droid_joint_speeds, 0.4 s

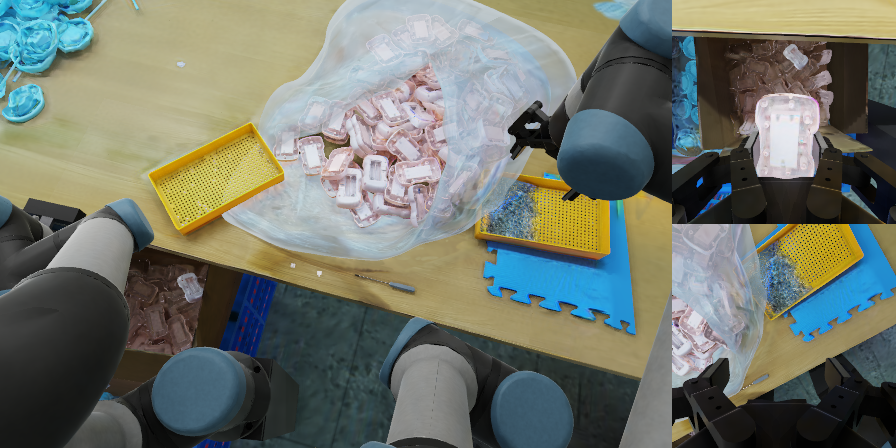R joints -205 -117 116 -89 -90 17, 328 -234 308, -1 1 -100, -67 -75 0, 85. L joints -143 -90 142 -141 -90 45, 193 536 41, 0 -2 -100, -15 -99 2, 45. Camera -25 42 936, 37 2 -93, 8 -100 1

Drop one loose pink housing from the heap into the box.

[0.00, 0.00, 0.00, 0.00, 0.00, 0.00, 0.00, -0.01, -0.13, -0.04, 0.16, 0.02, -0.01, 0.00]
